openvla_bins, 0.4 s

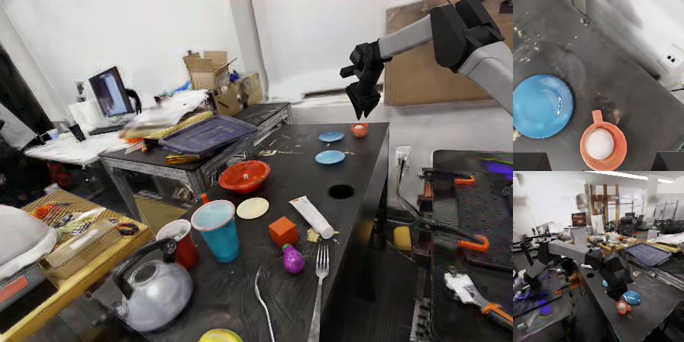R 396 -205 928, 5 48 88, 94 -32 12, 28. Camera 439, -22 -85 -47

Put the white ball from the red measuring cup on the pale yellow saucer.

129 129 136 129 128 127 95
